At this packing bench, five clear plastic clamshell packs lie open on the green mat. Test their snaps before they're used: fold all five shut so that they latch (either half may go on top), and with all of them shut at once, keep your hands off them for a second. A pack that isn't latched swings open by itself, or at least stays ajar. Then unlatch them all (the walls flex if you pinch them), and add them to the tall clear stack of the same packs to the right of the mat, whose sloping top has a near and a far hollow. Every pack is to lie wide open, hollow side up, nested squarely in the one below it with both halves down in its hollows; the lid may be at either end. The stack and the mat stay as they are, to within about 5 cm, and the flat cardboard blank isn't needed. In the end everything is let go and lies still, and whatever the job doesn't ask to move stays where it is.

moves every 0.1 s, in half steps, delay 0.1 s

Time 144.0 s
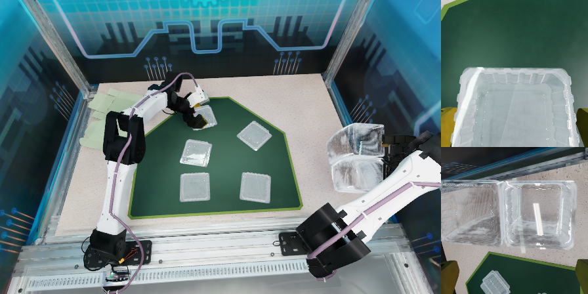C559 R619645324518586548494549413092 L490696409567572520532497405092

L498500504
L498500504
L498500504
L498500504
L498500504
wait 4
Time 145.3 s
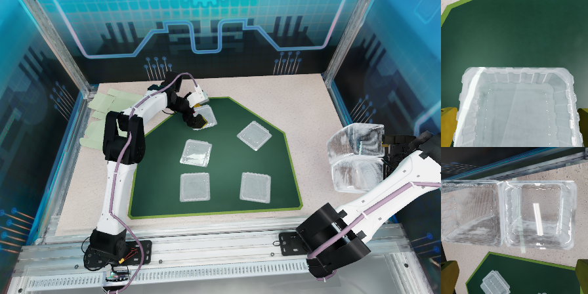C559 R619645324518586548494549413092 L490697409567571521532498405092

hold
hold
L500498500500500502475
L500498500500500502475
L498498500500500502484
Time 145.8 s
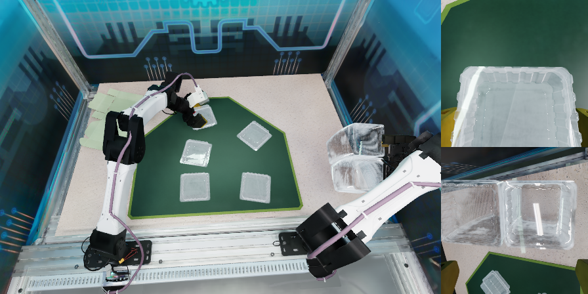C559 R619645324518586548494549413092 L490697409567571521532498405083

L500498500500500502486
L500498500500500502486
L500498500500500502486
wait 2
R479504517506480496500 L500484496
R456508533510462495500 L500470492
R416516559521434491500 L503428480
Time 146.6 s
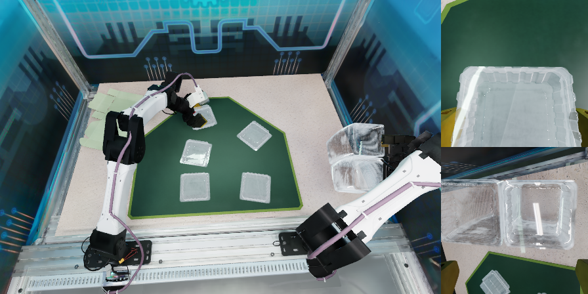C559 R618646324517586548496549413092 L490697409566572521532498405082

R389514579533410488500 L506388468
R368510588545394485500 L513352455504500496490
R360506590553386483500 L521324449509500491490
R351500585563382482500 L548320429516502475490
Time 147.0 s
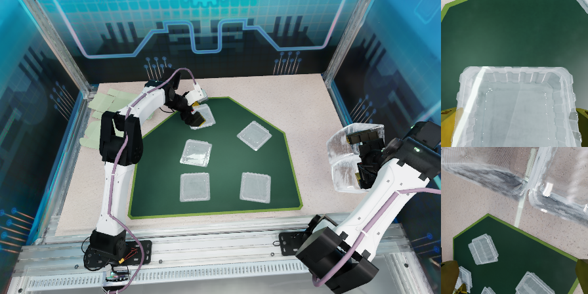C559 R600651334495580559533557425092 L489688406565573520533496406082

R347494581573380482500 L572340404514504463490
R346488569581380483500 L579370383513508453490
R346482559587382483500 L581376389517512445490
R347474541595384484500 L565374382522514441490
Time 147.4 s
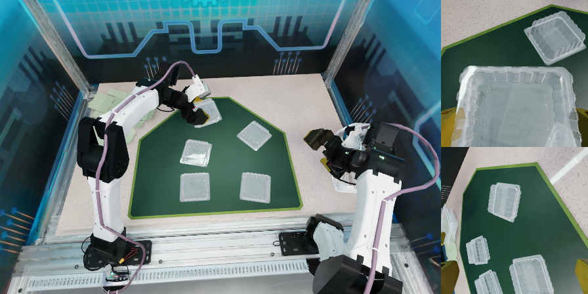C559 R575657343459565564567569473092 L496669390573565522533495406082

R346470527603386486500 L556366373526516439490
R349464511611390489500 L546378361526520441490
R352462499617394493500 L543392356526524441490
R357460481622400497500 L529416347523526443490
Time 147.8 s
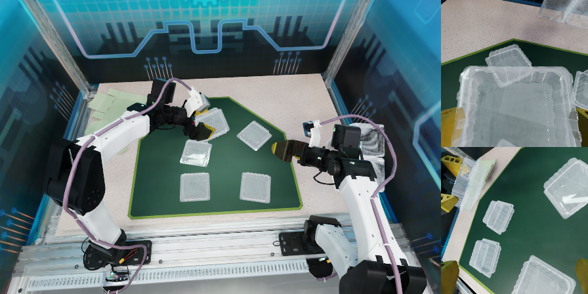C559 R551659345427544552566564539092 L501658368586546521528492404082

R360460465628404502500 L516436339523528447490
R369458446634410506500 L506440342523530449490
R376456432636416512500 L499436352525530451490
R397452450603434514500 L500436398524524461490
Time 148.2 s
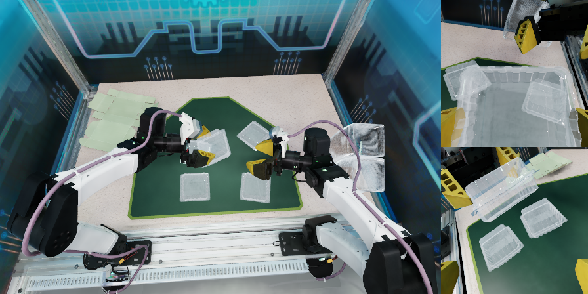C559 R529661339407525526533531589092 L502656344595528514517490402082

R414454471569450514500 L502444432520518471490
R442458491541468511500 L504452464517512479490
R460456498527476510500 L504466472513510485490
R476454501523484509500 L504474474511510489490
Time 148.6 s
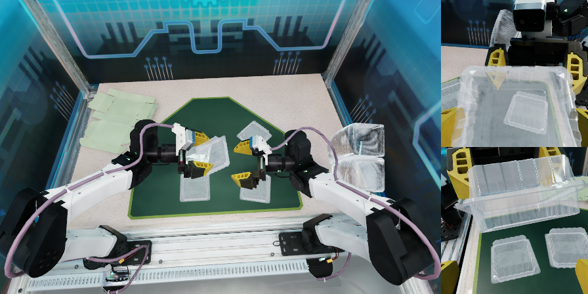C559 R517661333402518508510510599092 L501652336598517510511493401082

R486462497519488509500 L503476476511508491490
R490470495517490509500 L501478476510508493490
R492472496516490507500 L501480476510508493490
R492474494514490507500 L501480480510508493490
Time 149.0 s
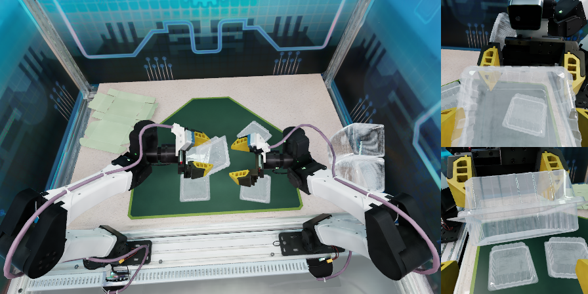C559 R515658334401516506507505600092 L502651335599515509510494401082

R492476494514490507500 L501486488508506494490
R492478496512492505500 L500494494
R494484498510494505500
R498490500506498502500
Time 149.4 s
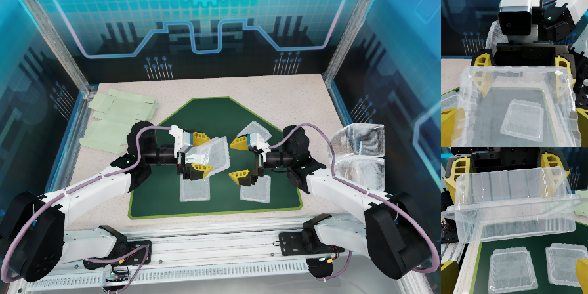C559 R514656333401513503504501600092 L502649333599511506507498400082

hold
hold
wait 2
R490498503498498500500
R478494507498494500500
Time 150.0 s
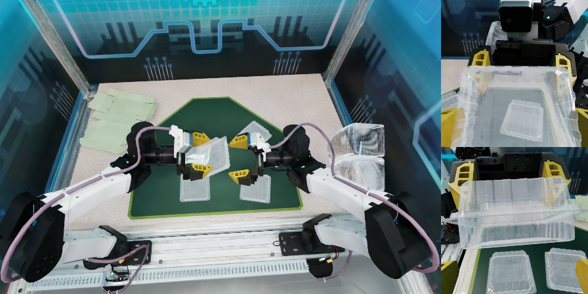C559 R513655333401512503503499600092 L502648333599511506507499400082

R468490506498490500500
R464488504498490500500
R468490498500490500500
R474494494498492500500
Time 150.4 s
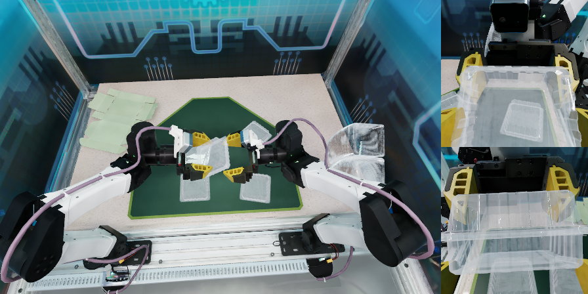C559 R508654334401513497497500600092 L502648333599511506507499400082

R486498497
R492500500
R496498500 L502502502
R496498500 L502502502
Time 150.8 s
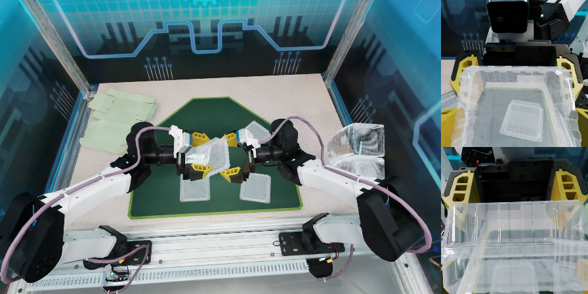C559 R506653333401513494494500600092 L502648332599511506506499400082

R496498500 L500502504
L500502504
L500502504
L500502504
L500502504
L500502504
L500502504
L500502504
L500502504
R500500500500500500473
R500500500500500500473
R500500500500500500480
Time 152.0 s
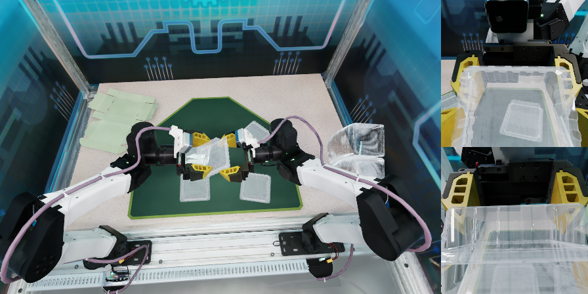C559 R506653333401513494494500600087 L502648332599511506506499400082

R500500500500500500480
R500500500500500500480
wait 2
R500502500 L500500500498500498490
R502504500
R504514500500500508490 L494498500499500486490
R506522500499500512490 L490494499499500476490
R510528499501500518490 L488490497502500468490
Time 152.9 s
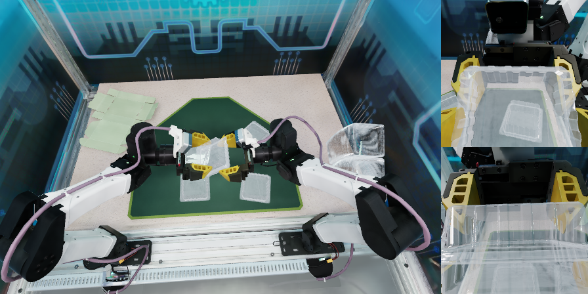C559 R506654333401512494494502600087 L501649333599509506506497400082

R514522499505500520490 L488476497506500464490
R514506499511500519490 L492462496512500471490
R512494499513500515490 L494454494513500477490
R510492495511502509490 L496456492513500483490
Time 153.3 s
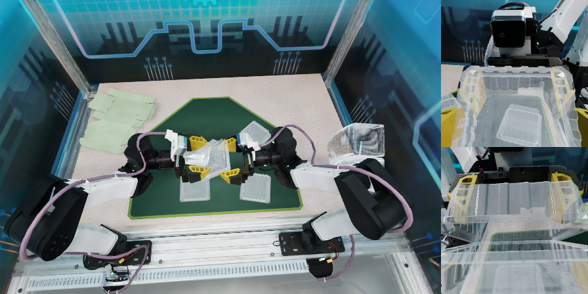C559 R506658334400505493493505600087 L500651333600499507507494400082

R508502492508502504490 L496472492507500488490
R514512493504502500514 L498482492504500492490
R520516493504504500507 L500488492502500494490
R552520495504512500506 L500490494
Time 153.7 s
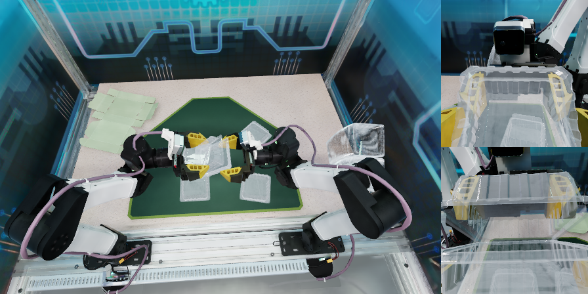C559 R506656334400502493493501600090 L500648333600494507507498400082

R584524497504520500500 L500494494
R604514502508528502500 L498496498490500495490
R602496506514530505500 L500496500478500495490
R583468515518530507500 L502488502451500489490
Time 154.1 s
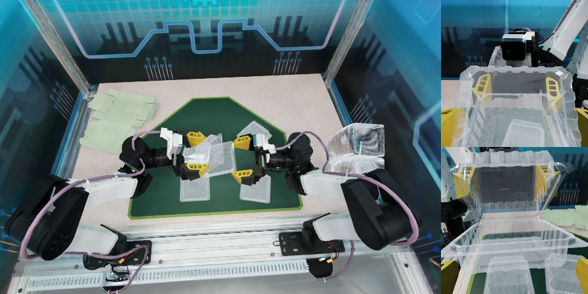C559 R518657336400501504504498600093 L500646333599491507507496400082

R569446524515530509500 L502478506431500484490
R532428530513516509460 L501470512403496476490
R504418538511504509460 L501462518386494471490
R477416545511492509469 L499458520374492466490
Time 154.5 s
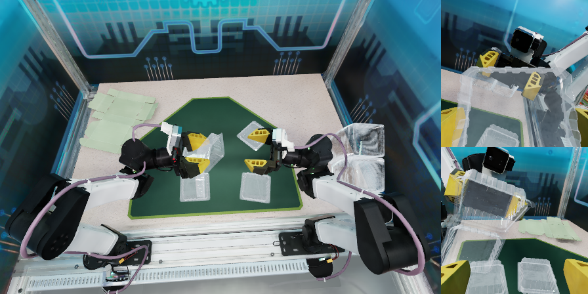C559 R526649339401495516516489598074 L500643333599487510505469405082

R463428542511488511488 L497448522370492464490
R451462523506486508494 L493446520378492467490
R449480511506488506500 L495454522384492471490
R456490505504494506500 L497470524407492478490
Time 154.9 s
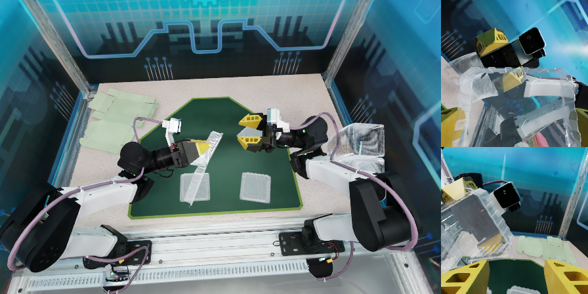C559 R519635345401489505507480598043 L501636334595480523495416446082

R463494510504500506500 L499478524427492484490
R481500515500506504500 L499480522456494491490
R497502520498510502500 L499476516476494495490
R505502520498512502500 L497470510492496496490
